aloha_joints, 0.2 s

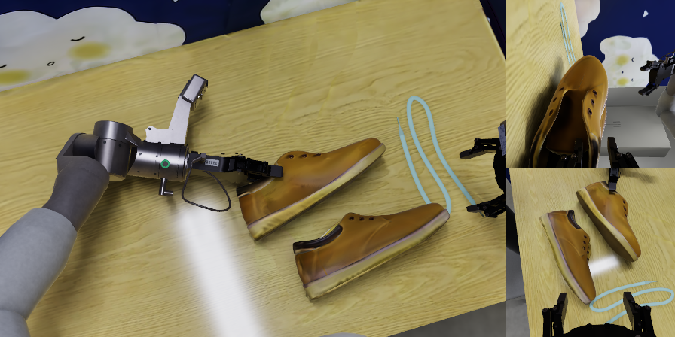R joints -87 66 87 -115 37 9 80, 255 -350 209, 15 60 -79, 97 -24 0, 70. L joints -60 14 93 -46 -99 56 -63, 376 -99 83, -37 -92 -10, -9 -8 99, 30. Camera 104 12 1051, 29 -8 -95, -27 -96 0
[-1.039, 0.252, 1.630, -0.801, -1.723, 0.971, -1.094, 0.43, -1.521, 1.151, 1.516, -2.005, 0.651, 0.162, 1.390, 0.99]

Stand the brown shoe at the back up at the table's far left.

[-1.058, 0.239, 1.662, -0.778, -1.667, 0.979, -1.159, 0.38, -1.521, 1.151, 1.516, -2.005, 0.651, 0.162, 1.390, 1.00]
